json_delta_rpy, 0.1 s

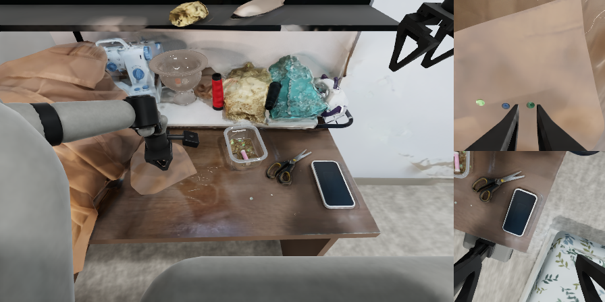R 477 -298 339, 13 14 -98, 35 -93 -9, 89. L 492 237 20, 1 0 -100, -98 -20 -1, 17. Base. Camera 62 58 527, 69 -1 -72, 0 -100 1

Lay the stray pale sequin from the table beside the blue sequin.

{"left": {"position": {"x": -2.8, "y": -1.2, "z": 1.4}, "rotation": {"roll": 0.4, "pitch": 0.2, "yaw": 0.1}}}
